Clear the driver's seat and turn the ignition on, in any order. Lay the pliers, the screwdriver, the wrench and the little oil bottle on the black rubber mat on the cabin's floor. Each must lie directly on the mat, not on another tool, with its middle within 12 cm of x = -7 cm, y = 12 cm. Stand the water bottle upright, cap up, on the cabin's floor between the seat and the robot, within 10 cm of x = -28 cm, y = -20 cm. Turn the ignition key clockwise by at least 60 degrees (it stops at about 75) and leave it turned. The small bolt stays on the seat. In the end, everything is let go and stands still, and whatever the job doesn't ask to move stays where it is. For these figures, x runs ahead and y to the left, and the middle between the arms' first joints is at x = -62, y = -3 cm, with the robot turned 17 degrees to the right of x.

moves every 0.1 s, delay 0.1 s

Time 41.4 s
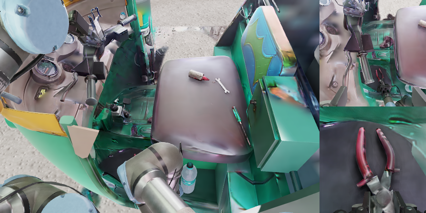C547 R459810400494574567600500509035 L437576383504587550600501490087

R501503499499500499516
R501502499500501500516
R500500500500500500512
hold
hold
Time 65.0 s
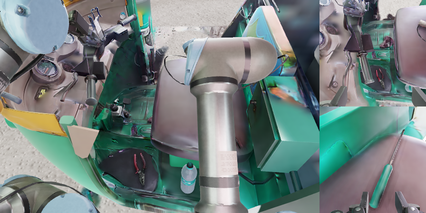C547 R564697431543565437414507449041 L437576383504587550600501490087

R502504499501504496500
R502502500
hold
hold
hold
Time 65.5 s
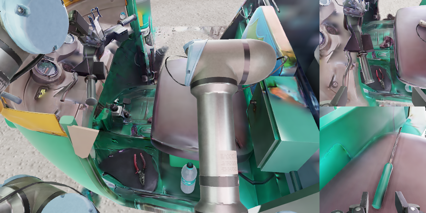C547 R565698431543564436412512454041 L437576383504587550600501490087

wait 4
R500501499500500500508
R501502498500500500508
R501502498500500500508
R501501498
R501500499
R502501498
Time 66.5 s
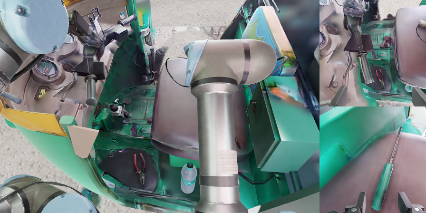C547 R566699430542564436412512454049 L437576383504587550600501490087

R502500499
R501500498
hold
R501499499
hold
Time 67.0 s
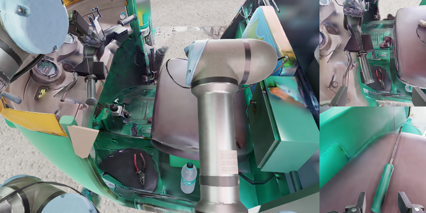C547 R566700429542564436412512454049 L437576383504587550600501490087

R501500499
R501500499
R502500499
R502499499
R501499499
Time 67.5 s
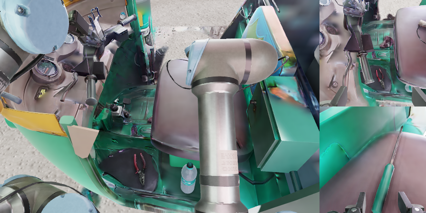C547 R567701428542564436412512454049 L437576383504587550600501490087

R501500498
hold
hold
R501499500
R501500499
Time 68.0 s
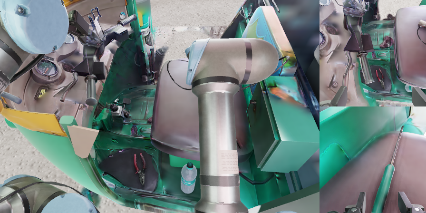C547 R567701428542564436412512454049 L437576383504587550600501490087

R502500498
R501501498
R501501499
R501501499
R501501498
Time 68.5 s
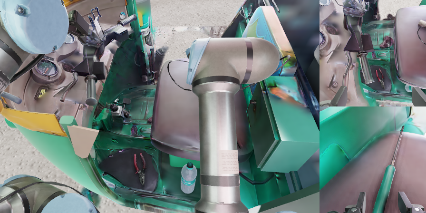C547 R568702427543564436412512454049 L437576383504587550600501490087

R501501498
R501501499
R501501499
R501501498
R501501498
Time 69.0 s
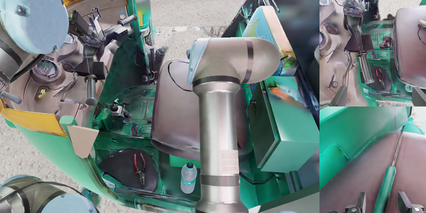C547 R568702426542564436412512454049 L437576383504587550600501490087

R502501499
R502501499
R501501499
R500502499
R501502499
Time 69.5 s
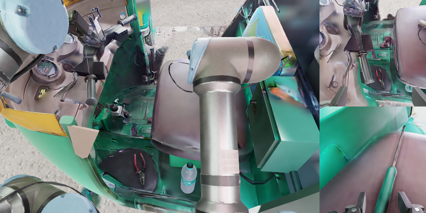C547 R569703426542564436412512454049 L437576383504587550600501490087

R501503499
R501502499
R500502500
R500503499
R500503499
R500504499
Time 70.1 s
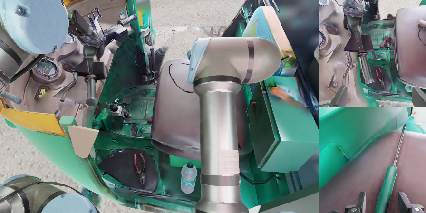C547 R569704426543564436412512454049 L437576383504587550600501490087

R500504500
R500504500
R500504500
R500504500
R500504499
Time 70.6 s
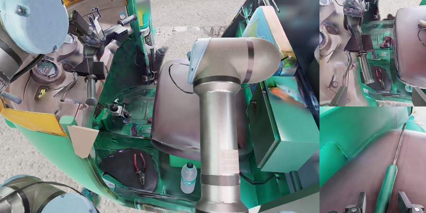C547 R569705425543564436412512454049 L437576383504587550600501490087

R500502499500500500460
R500500500500500500460
R500500500500500500460
R499498500500500500467
R499499500500500500480
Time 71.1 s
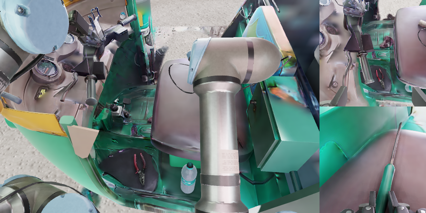C547 R569705425543564436412512454020 L437576383504587550600501490087

R498499500500500500482
R498499500500500500483
R490493501500500500483
R481486501
R473473503
